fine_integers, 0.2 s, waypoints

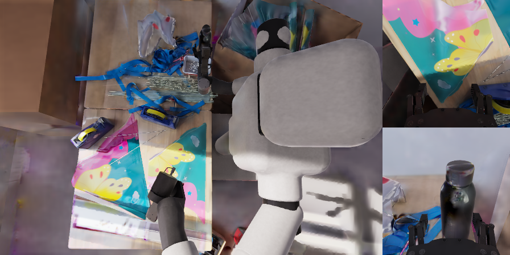R 175 -524 145, 2 -99 -14, -100 -2 0, 72. L 305 187 288, 0 0 -100, 91 -42 0, 72. Camera 226 105 1126, 0 -17 -99, -100 -2 0
17457,-52411,14456,13276,-12980,11509,7163,30472,18703,28827,-26497,-16873,38,7189

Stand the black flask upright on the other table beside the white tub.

17650,-51695,14648,13265,-13002,11494,7240,30464,18686,28819,-26499,-16849,19,7240
